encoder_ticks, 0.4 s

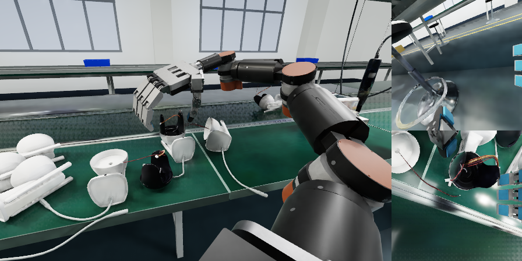R joints 23 40 144 49 8 79 -108, 521 -455 115, 18 -23 -96, -73 -68 3, 104, tips -102 -44 146, -140 -169 142, -111 -185 140, -83 -203 138. L joints -79 -76 -125 85 -69 -107 -2, 458 447 -450, 87 31 -38, 31 -95 -7, 144, tips -105 36 147, -156 204 127, -127 221 126, -95 235 127. Torso joints 210. Base. Head -51 25. Camera 100 -37 335, 57 -71 -41, -78 -63 1
2315,2509,3681,2606,2136,2949,818,104,-102,-44,146,-140,-169,142,-111,-185,140,-83,-203,138,1149,1186,622,3013,1260,836,2025,144,-105,36,147,-156,204,127,-127,221,126,-95,235,127,210,0,0,2048,1469,2334

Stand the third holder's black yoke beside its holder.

2308,2511,3685,2591,2139,2962,820,58,-99,-55,142,-122,-144,145,-83,-143,139,-57,-160,135,1149,1186,622,3013,1260,836,2025,144,-105,35,147,-157,205,127,-127,221,126,-95,235,127,210,0,0,2048,1470,2333
